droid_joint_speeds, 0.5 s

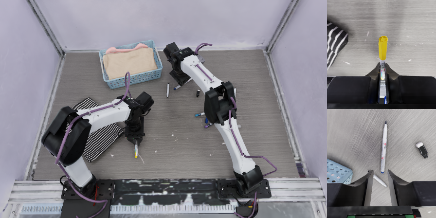R joints 28 148 139 -67 23 77, 502 -74 54, 39 -22 -90, -76 -63 -18, 35. L joints -39 99 60 -50 0 -39, 192 122 40, 1 0 -100, 1 -100 0, 9. Camera -159 -9 949, 49 1 -87, 0 -100 -2

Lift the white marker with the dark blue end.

[0.00, -0.01, -0.10, 0.10, -0.01, -0.02, 0.58, 0.00, 0.00, 0.00, 0.00, -0.01, 0.00, 1.00]
